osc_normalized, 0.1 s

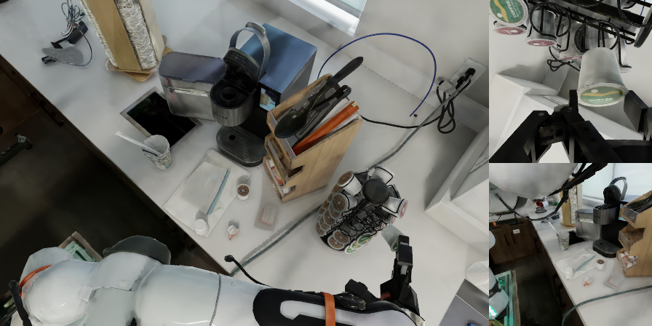R 617 -544 320, 90 28 -33, 20 39 90, 50. Camera 263 -377 1056, 35 30 -89, 65 -76 0

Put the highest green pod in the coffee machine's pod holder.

[-0.052, 0.005, 0.045, -0.042, 0.009, 0.013, 0.77]
